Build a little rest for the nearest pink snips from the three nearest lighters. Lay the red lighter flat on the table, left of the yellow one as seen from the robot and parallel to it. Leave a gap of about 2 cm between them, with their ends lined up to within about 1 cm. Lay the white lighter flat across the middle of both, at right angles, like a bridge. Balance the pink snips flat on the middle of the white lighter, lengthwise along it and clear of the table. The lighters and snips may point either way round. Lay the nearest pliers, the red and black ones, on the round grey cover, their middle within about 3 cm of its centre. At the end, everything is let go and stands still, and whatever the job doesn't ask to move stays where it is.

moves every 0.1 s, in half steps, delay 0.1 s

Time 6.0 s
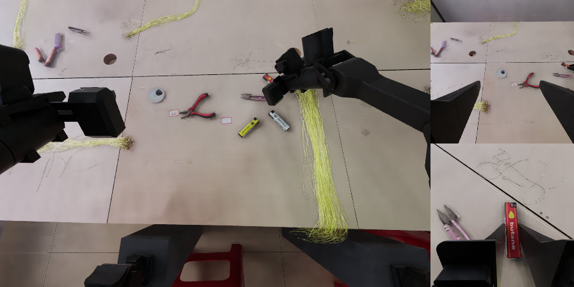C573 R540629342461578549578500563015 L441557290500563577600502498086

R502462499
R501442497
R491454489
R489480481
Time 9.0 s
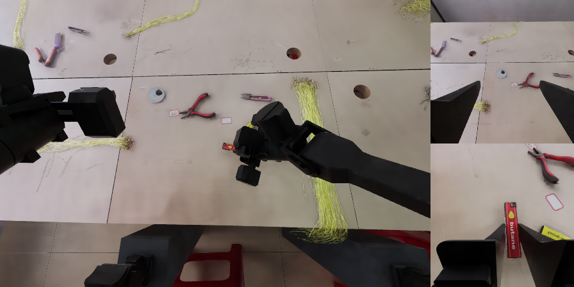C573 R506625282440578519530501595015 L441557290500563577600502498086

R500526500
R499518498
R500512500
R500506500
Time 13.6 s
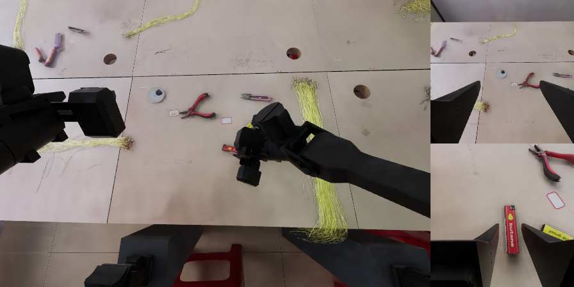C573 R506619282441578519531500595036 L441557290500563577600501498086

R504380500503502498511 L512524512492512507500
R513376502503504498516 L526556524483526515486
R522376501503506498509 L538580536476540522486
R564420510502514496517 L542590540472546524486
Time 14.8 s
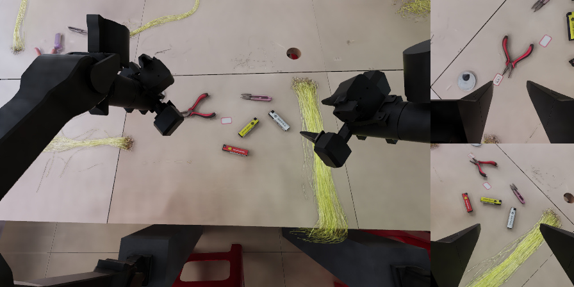C573 R554590293459580544565491575087 L462605311527592529558509419048

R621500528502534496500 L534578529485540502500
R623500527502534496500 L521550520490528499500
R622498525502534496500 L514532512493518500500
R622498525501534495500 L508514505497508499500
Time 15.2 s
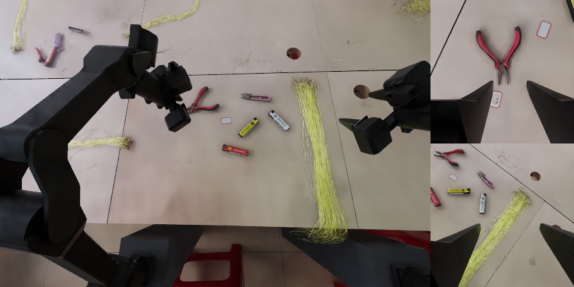C573 R579590298474580554581488558087 L467617316532594515540502408048

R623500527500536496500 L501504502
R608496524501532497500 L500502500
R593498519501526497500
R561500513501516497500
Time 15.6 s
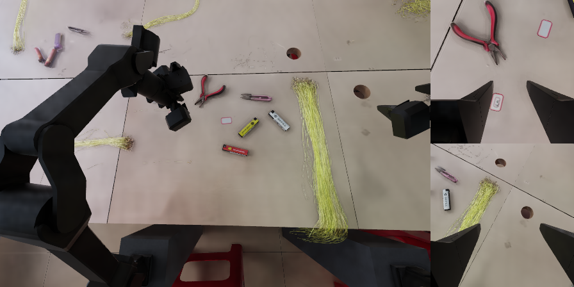C573 R600590303488581558591485539087 L467618316532594515539501408048

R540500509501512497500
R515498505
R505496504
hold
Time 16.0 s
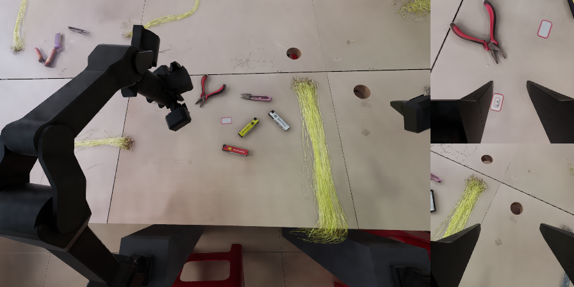C573 R605590304492581558592484535087 L467618316532594515539501408048

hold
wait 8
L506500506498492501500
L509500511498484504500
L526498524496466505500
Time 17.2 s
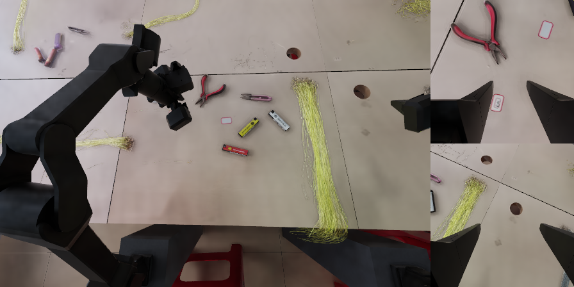C573 R605590304492581559592484535087 L468618317530594516543501410048

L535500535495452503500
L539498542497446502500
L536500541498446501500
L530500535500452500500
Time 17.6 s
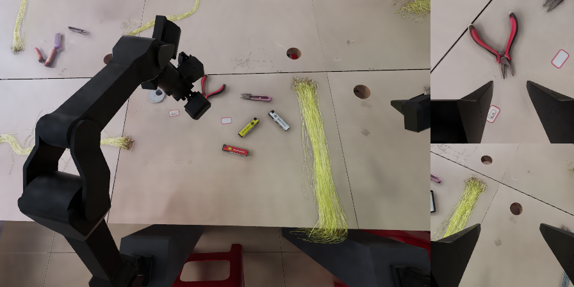C573 R605590304492581559592484535087 L476618325521595522571501429048

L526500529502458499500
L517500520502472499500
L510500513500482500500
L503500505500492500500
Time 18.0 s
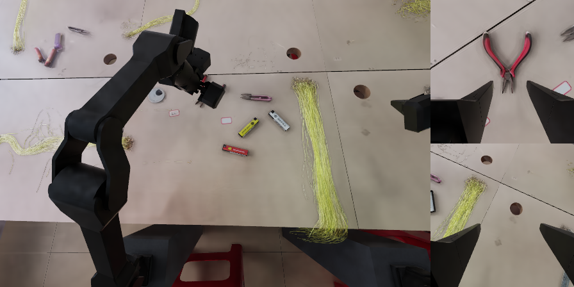C573 R605590304492581559592484535087 L479618329515595527584502446048

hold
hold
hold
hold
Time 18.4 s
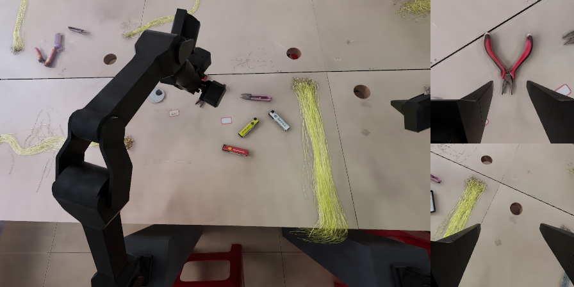C573 R605590304492581559592484535087 L480618329515595527585501448048

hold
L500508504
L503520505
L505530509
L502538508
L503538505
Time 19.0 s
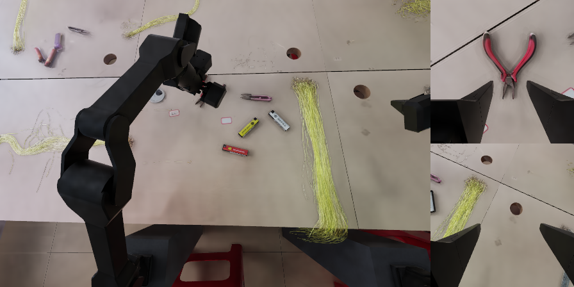C573 R605590304492581559592484535087 L480623330515595527585502448048

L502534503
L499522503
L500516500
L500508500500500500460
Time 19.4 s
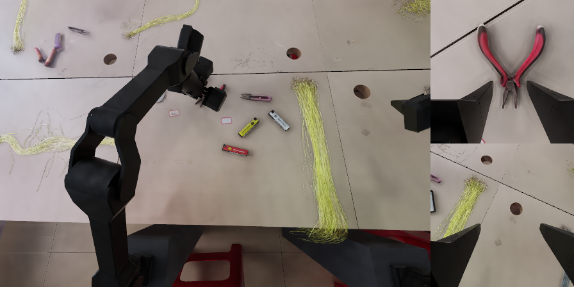C573 R605590304492581559592484535087 L480628331515595527585501448048

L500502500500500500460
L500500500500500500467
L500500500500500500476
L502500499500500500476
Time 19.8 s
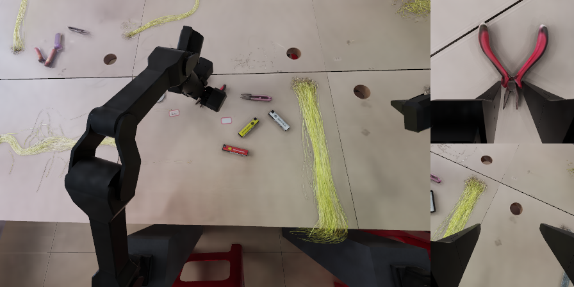C573 R605590304492581559592484535087 L480628331515595527585502448025

L500500500500498500476
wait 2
L500494500
L500486500
L498460501500502500490
L500440500
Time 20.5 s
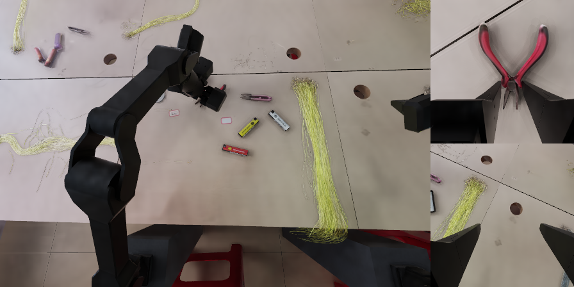C573 R605590304492581559592484535087 L480626331514595526585502448025

L488454503
L478478502502498499490
L483498503
L496500500
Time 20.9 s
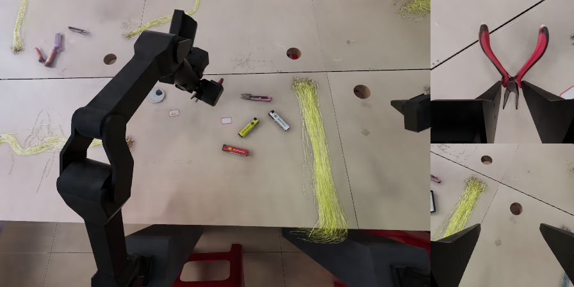C573 R605590304492581559592484535087 L476620331514595527586502448025

hold
hold
hold
hold
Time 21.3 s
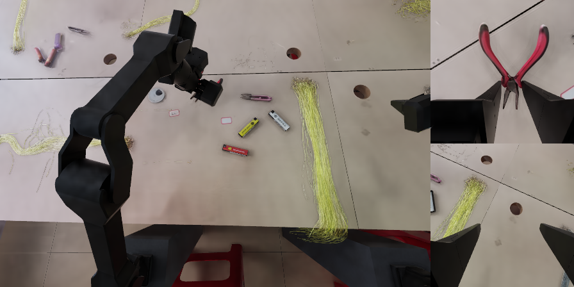C573 R605590304492581559592484535087 L477620331514595527585502448025

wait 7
L481494500500496500490
L464490498498492501490
L418484500500480500490
L384484497500470500490
L364490495500464500490
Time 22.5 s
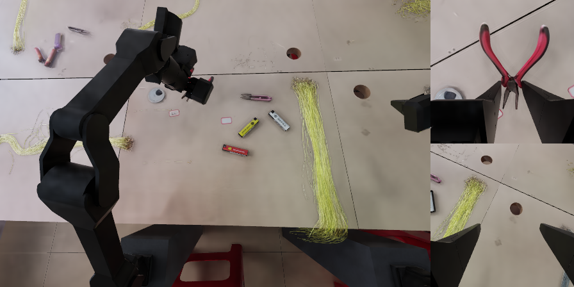C573 R605590304492581559592484535087 L463617330512595528591501459025

L365494497500464500490
L386518496500468500490
L398536498500472500490
L443544499500484500490
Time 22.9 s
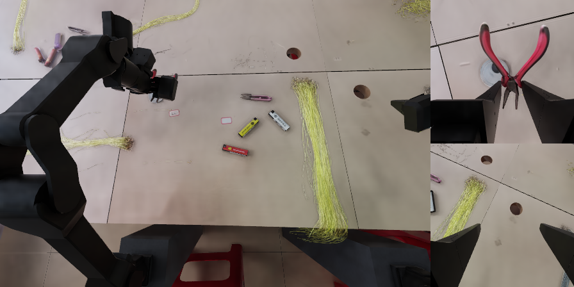C573 R605590304492581559592484535087 L439619330505595530598501481025

L481540500500494500490
L500530500
L500526500
L498516501
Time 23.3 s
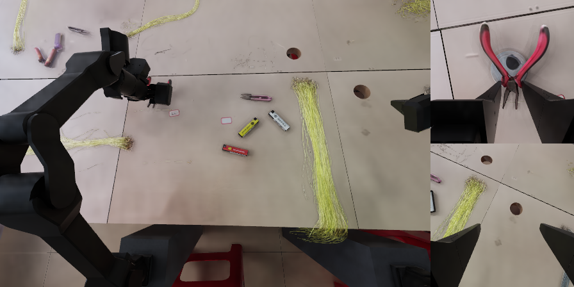C573 R605590304492581559592484535087 L436626329503595530599502483025

L501510502
L500506500
hold
hold
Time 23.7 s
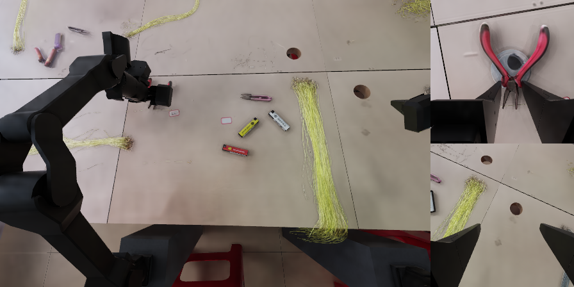C573 R605590304492581559592484535087 L436627329503595530599502483025

hold
L500500500500500500522
L498500501500498500522
L503502501500500500520
hold
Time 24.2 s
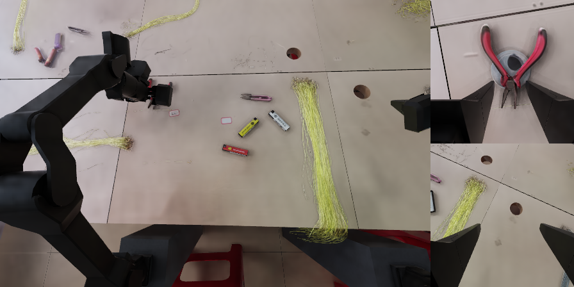C573 R605590304492581559592484535087 L436627330503595531599502484047

hold
hold
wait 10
L499486498
L500474500
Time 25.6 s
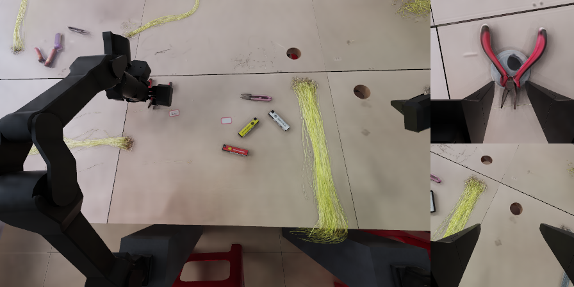C573 R605590304492581559592484535087 L436627329503595530599502484044

L522456487499514503500
L543446470498528504500
L573466450494546506500
L590490440492558507500
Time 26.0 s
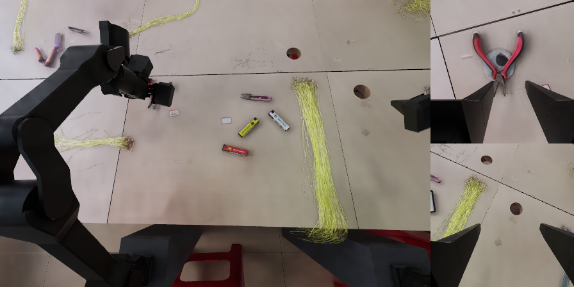C573 R605590304492581559592484535087 L444618324506596528594503467044

L598504434493564509494
L595502436497564507494
L590502437496562505495
L591500439496562505500
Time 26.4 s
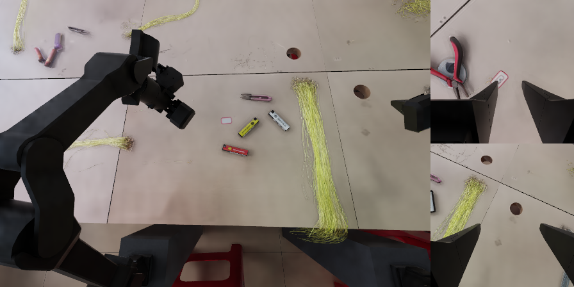C573 R605590304492581559592484535087 L463618312513597520570505429038

L591500439496564505500
L590502437496564505500
L589502438498564504500
L588498441499564503500
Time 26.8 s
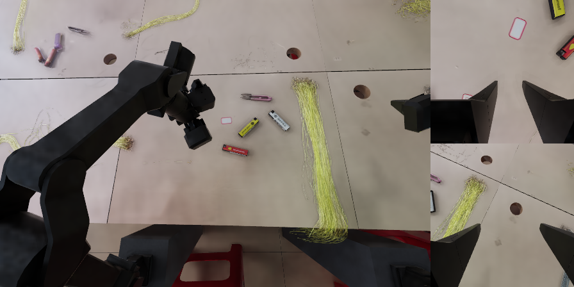C573 R605590304492581559592484535087 L481618299517598510533504406035

L588500441498564501500
L589498442498564501500
L577500449498556501500
L564500455498546501500
